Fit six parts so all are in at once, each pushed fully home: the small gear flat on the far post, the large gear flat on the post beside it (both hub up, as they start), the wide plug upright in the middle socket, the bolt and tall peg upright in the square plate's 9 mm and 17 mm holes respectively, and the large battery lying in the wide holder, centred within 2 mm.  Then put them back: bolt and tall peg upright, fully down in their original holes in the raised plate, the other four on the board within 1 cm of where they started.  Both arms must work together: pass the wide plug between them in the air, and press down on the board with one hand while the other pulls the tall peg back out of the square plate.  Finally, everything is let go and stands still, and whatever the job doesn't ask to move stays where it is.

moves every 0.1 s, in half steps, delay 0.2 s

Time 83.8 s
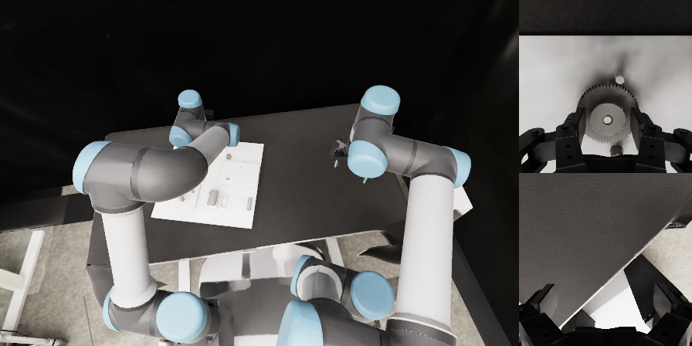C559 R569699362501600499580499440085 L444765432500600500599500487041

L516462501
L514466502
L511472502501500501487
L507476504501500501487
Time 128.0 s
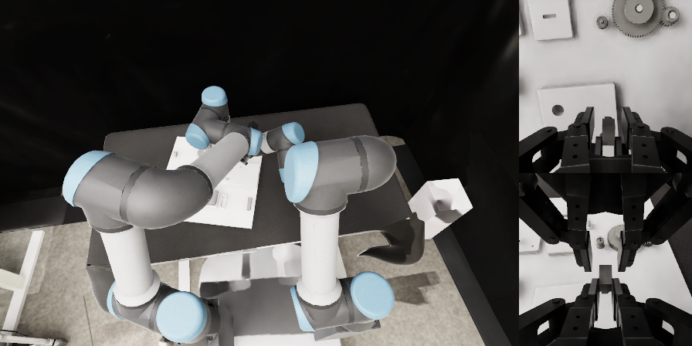C559 R476750416425564516521500598011 L468748418500600499521501598027

L479466505501500499532
L489478503501500499518
L494486503501500499507
L497488503500500500505
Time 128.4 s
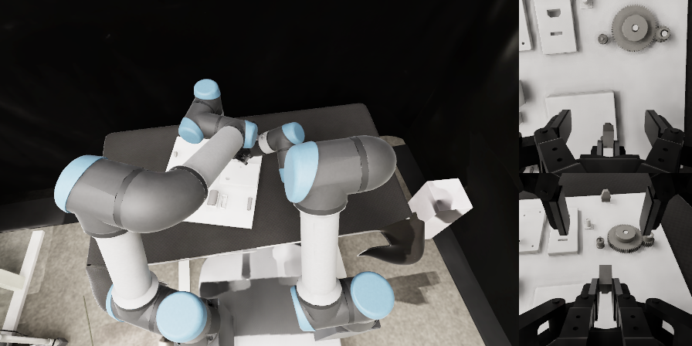C559 R476750416425564516521500598011 L464743419500600499521501598066

L499490501
L499494501
hold
hold
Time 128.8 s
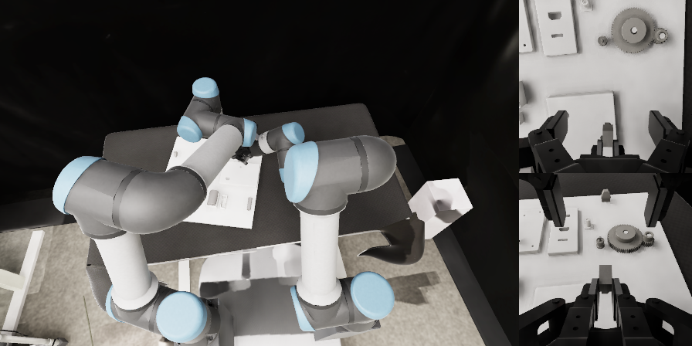C559 R476750416425564516521500598011 L463741419501600499521501598073

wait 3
R513500504
R523502507500498500490
R533504511
R542504514500496500490
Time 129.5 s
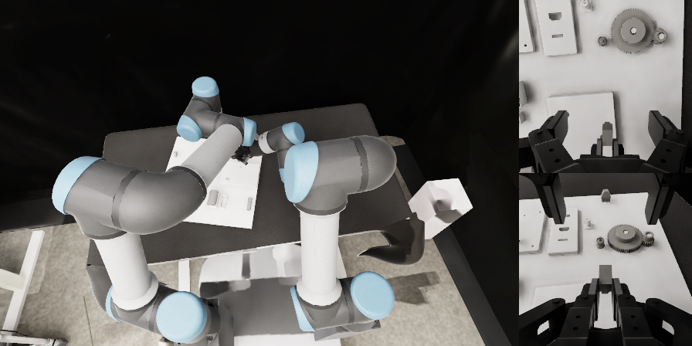C559 R476750416425564516521500598011 L463741419500600499521501598072

R542504514
R545504513500496500490
R546504515501496499490
R546504515501496499490
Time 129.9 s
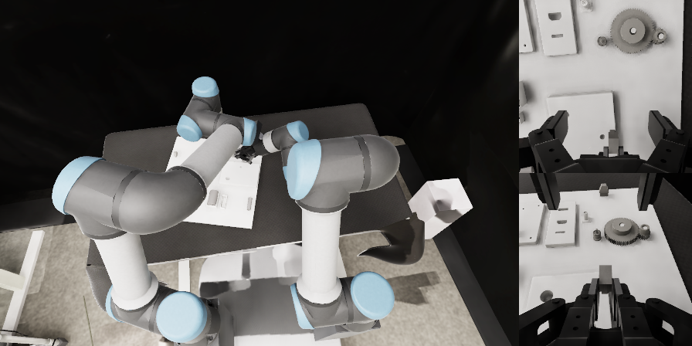C559 R480751417425564515520501598011 L463741419501600499521501598072

R547504516501496499490
R547504516503496500490
R547504516
R546506518501496501490
